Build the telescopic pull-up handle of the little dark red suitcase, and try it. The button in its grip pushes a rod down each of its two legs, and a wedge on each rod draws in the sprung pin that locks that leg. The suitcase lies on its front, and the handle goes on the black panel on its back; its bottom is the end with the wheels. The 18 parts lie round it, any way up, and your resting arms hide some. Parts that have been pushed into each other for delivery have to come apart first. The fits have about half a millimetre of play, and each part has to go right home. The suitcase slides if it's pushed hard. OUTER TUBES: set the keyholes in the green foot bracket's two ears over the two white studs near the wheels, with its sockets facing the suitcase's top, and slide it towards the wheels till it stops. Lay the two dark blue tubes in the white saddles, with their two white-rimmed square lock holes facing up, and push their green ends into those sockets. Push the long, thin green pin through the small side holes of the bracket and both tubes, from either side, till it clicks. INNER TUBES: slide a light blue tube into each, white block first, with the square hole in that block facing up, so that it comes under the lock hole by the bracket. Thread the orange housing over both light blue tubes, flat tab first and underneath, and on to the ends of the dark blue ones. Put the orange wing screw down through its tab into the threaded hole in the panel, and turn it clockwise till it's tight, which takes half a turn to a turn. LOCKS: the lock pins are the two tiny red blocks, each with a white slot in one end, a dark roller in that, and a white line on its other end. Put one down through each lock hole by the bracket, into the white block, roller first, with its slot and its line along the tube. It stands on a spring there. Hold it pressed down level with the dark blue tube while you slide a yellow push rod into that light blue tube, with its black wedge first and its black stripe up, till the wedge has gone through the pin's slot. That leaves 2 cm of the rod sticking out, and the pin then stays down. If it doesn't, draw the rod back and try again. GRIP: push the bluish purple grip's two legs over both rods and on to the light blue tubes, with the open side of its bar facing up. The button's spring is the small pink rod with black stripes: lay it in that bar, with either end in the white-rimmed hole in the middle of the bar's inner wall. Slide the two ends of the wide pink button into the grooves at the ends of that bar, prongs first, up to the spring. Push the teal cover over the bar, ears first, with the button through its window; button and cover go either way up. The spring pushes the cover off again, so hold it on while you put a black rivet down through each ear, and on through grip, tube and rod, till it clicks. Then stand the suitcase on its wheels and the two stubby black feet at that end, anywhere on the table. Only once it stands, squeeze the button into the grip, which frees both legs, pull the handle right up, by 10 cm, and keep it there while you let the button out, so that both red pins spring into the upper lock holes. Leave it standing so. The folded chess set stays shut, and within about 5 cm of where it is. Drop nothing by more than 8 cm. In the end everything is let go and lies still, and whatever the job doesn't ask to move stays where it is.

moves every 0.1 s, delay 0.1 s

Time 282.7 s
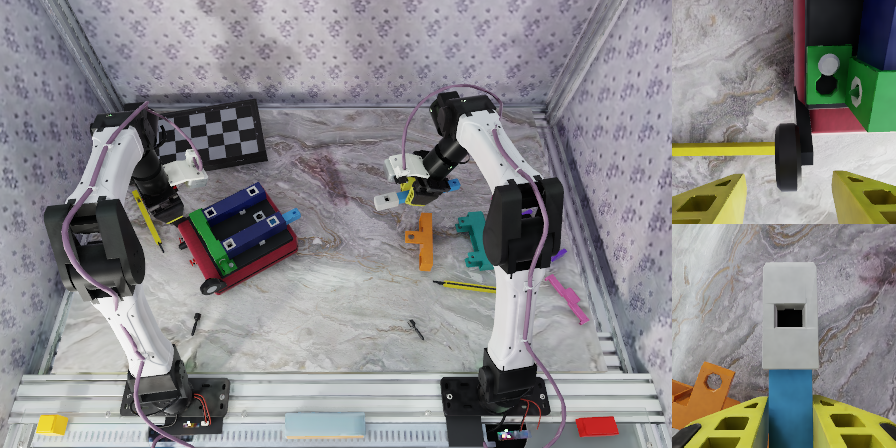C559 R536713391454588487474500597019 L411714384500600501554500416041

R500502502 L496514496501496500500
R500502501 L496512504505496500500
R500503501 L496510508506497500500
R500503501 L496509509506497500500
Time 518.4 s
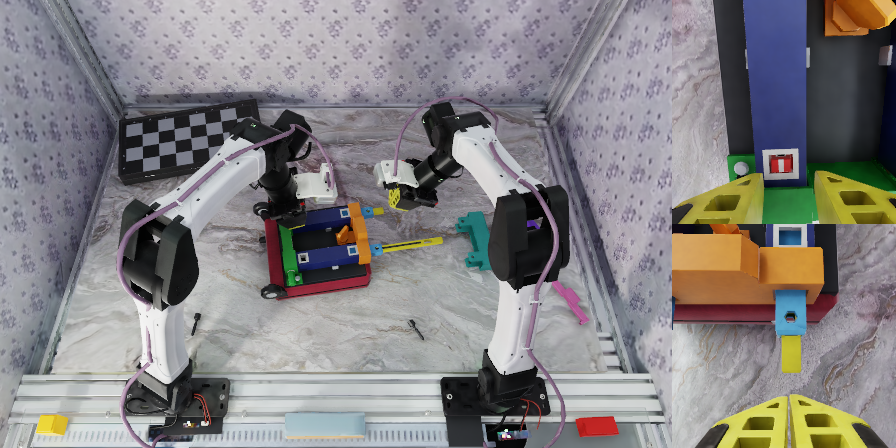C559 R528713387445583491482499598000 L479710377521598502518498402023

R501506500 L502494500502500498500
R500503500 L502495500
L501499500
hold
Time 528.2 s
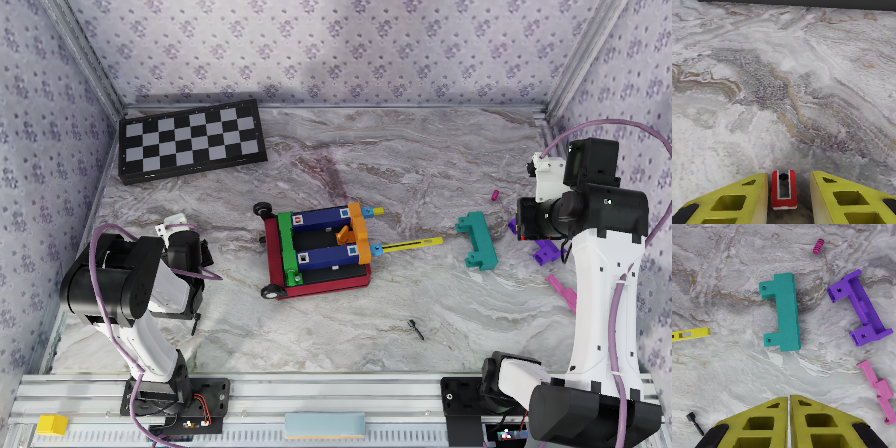C559 R582679357498588547600501503000 L411739380466550579592500540011

L500501499500500500490
L500501499500500500490
L500501499500500500490
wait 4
L500493499
L500485499
L502477499500500499490
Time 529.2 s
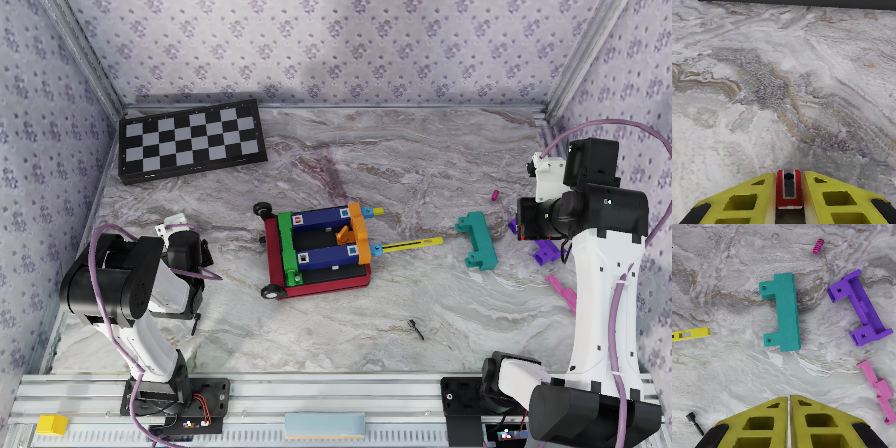C559 R582679357498588547600501503000 L411739380465551579592501540011

L504469501501500497490
L510467502501500493490
L515468502501499488490
L524470500499497479490
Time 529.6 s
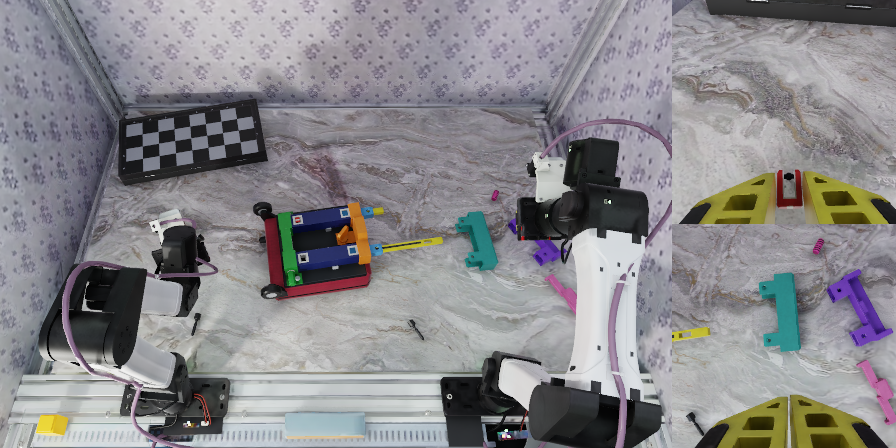C559 R582679357498588547600501503000 L412731378466552578591498541011

L531472496497497471490
L538476492494494463490
L541480488490492457490
L542488483484490454490
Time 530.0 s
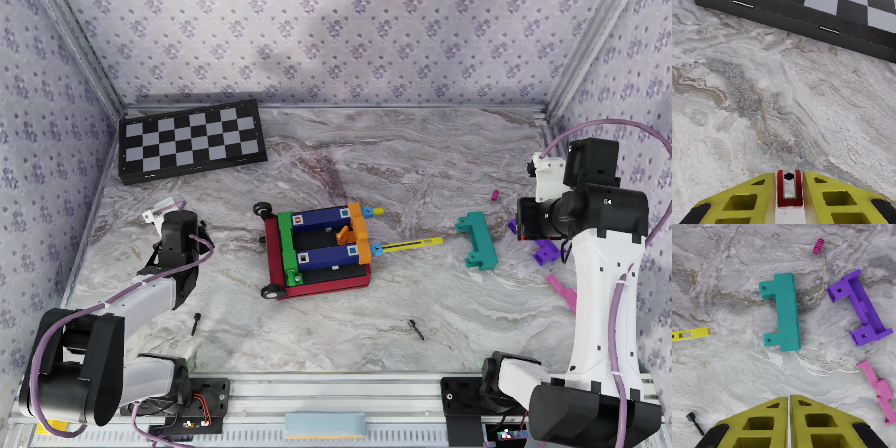C559 R582679357498588547600501503000 L421722378478562575584473547011

L540493479481488452490
L538500474477486453490
L537503472475485454490
L535505470472483456490
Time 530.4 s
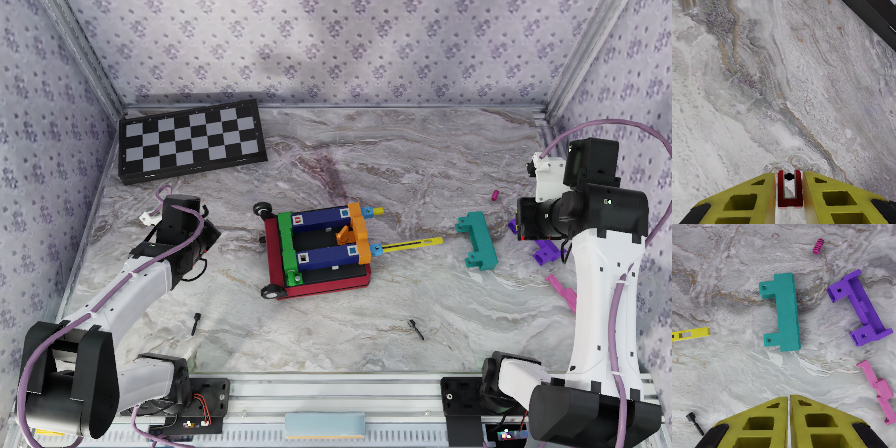C559 R582679357498588547600501503000 L430722372499580560561453564011

L532509470470482458490
L529512467467481460490
L528512466466480462490
L526509466466480465490
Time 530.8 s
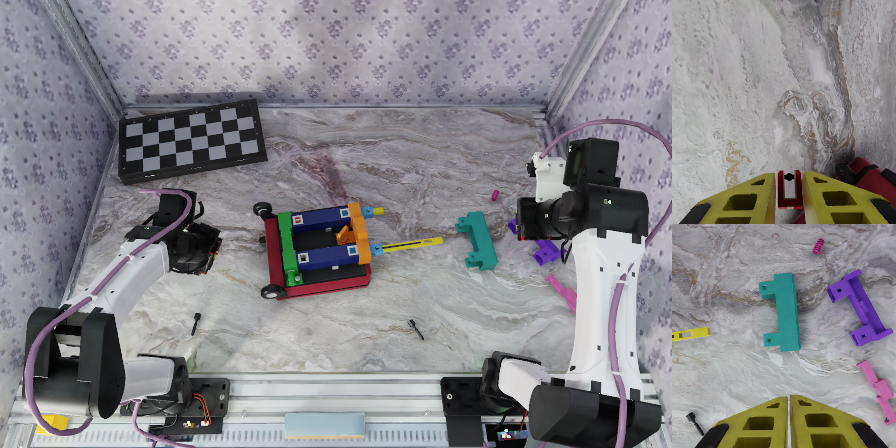C559 R582679357498588547600501503000 L435727365517591538533459585011

L525507466466481468490
L521504470469483472490
L518502473471485476490
L515505480478489481490
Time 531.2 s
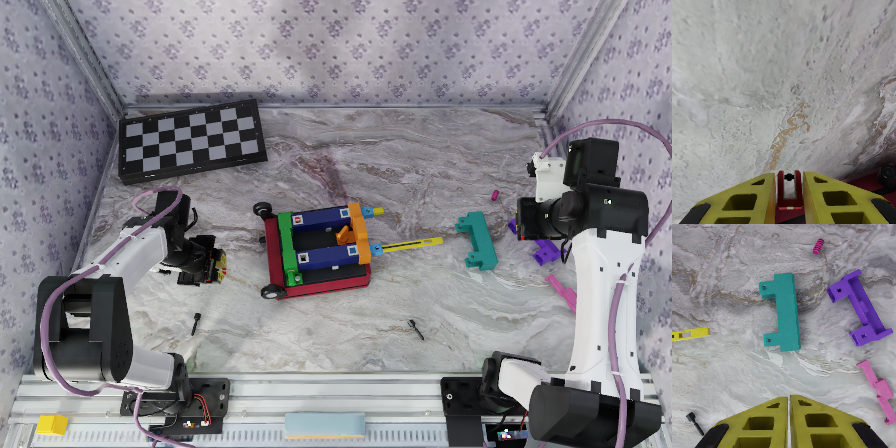C559 R582679357498588547600501503000 L439733356536593513507484598011

L513509486484492485490
L511509492491495489490
L509508495495496491490
L508507497498497493490
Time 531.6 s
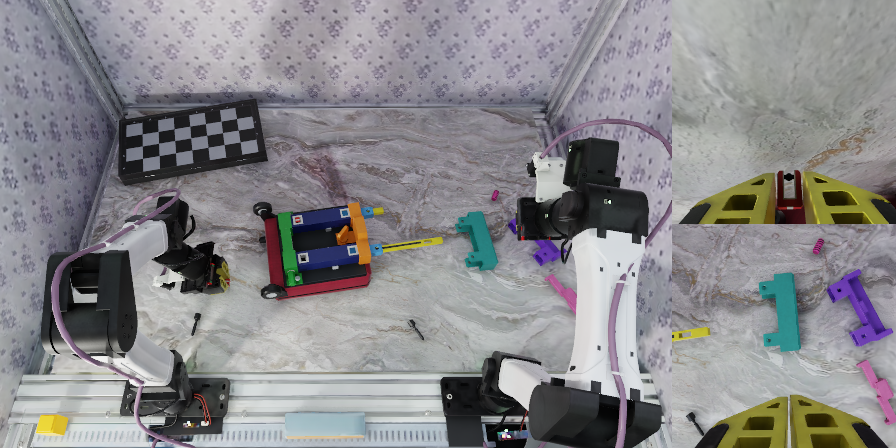C559 R582679357498588547600501503000 L441739352544590501499499600011

L507506498499498494490
L507503499499498494490
L505502498498498495490
L504502497498498496490
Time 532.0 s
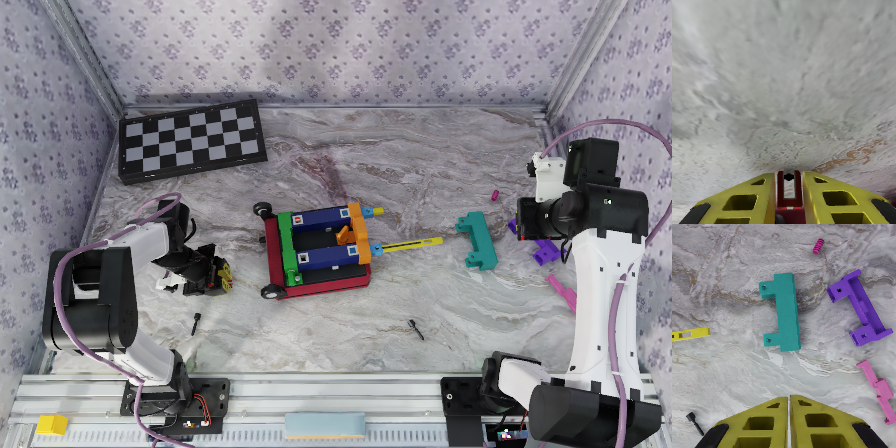C559 R582679357498588547600501503000 L442739352547588502498499600011

L504502497498498497490
L503502496498499498490
L503502496498499498490
L503502496
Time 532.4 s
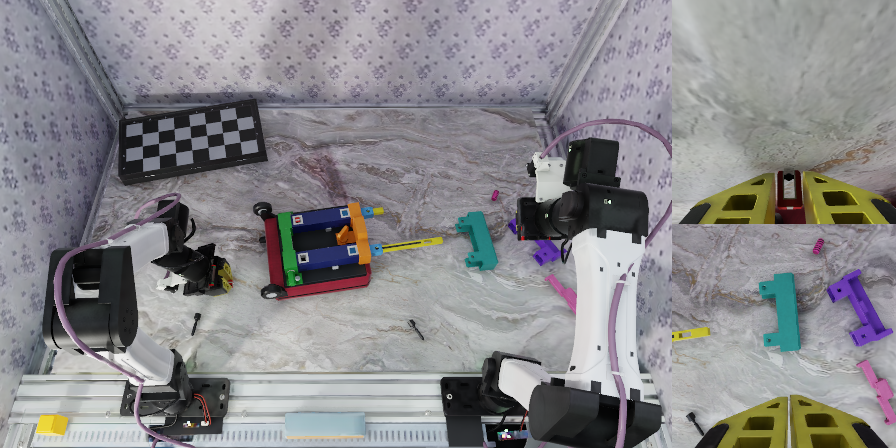C559 R582679357498588547600501503000 L442739352548588502497499600011

L502502496
L501502496
L500502496
L500502496
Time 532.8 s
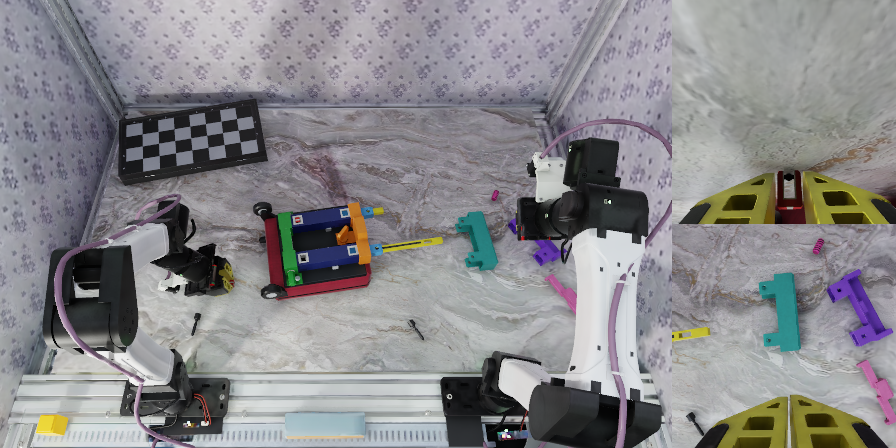C559 R582679357498588547600501503000 L443739352549587503497499600011

L500502496
L499502497
L499502497
L499502497
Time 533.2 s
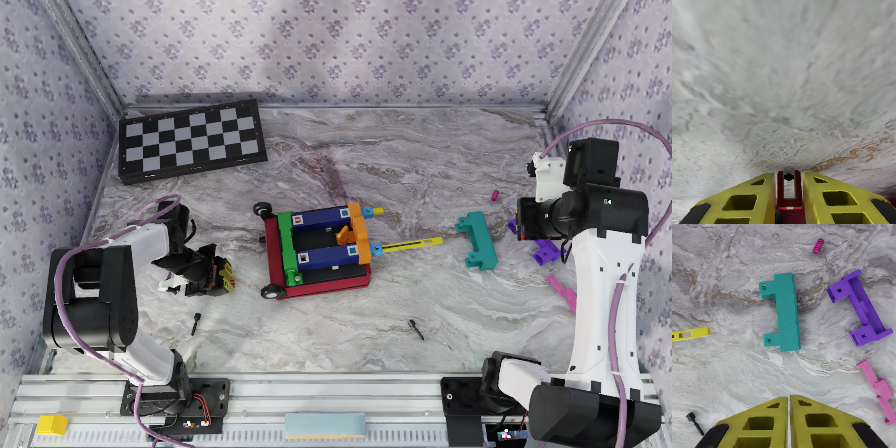C559 R582679357498588547600501503000 L443739352550587503497499600011

L499501497
L499502497
L499502497
L499501497
L499501497499500501516
L499502497499500501516
L499501497499500501513
L499500498
L499500498
